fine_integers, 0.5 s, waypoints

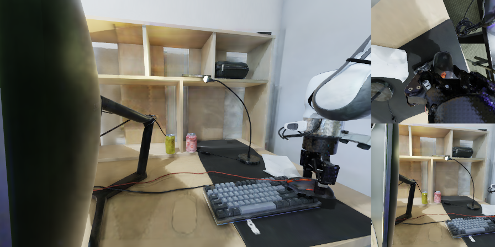R 424 -86 76, -3 2 -100, -86 51 4, 65. Camera 126 382 338, 97 -16 -16, -16 -99 0
42435,-8576,7605,15526,-27095,-467,6508

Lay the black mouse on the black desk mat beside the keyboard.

41774,-18488,3897,19442,-24640,42,2529
